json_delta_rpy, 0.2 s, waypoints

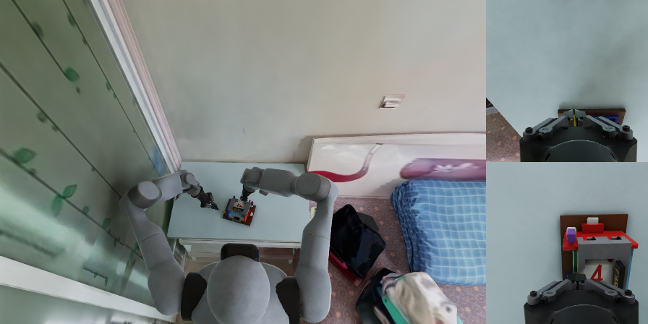R 531 27 87, 7 24 -97, -97 26 0, 0. L 494 163 42, -14 -52 -84, 97 -26 0, 4. Camera -103 -24 1396, 56 3 -83, 3 -100 -2

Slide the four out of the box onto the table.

{"right": {"position": {"x": -5.8, "y": 1.0, "z": 0.1}, "rotation": {"roll": 0.1, "pitch": 0.2, "yaw": -0.1}}, "left": {"position": {"x": 0.1, "y": 0.0, "z": 0.1}, "grip": 0.03}}
